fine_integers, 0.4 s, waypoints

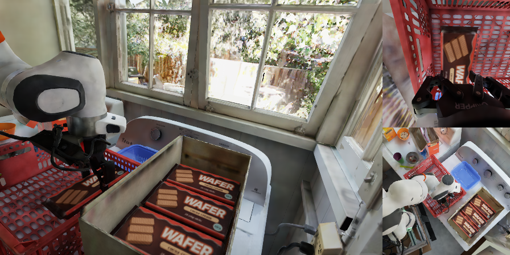R 394 69 102, 0 0 -100, -23 97 0, 75. Camera 240 -392 482, 70 60 -38, 68 -73 11
39353,6872,10200,3651,-31188,55,7539

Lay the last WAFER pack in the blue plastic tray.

40340,7458,21958,192,-31387,-61,3637
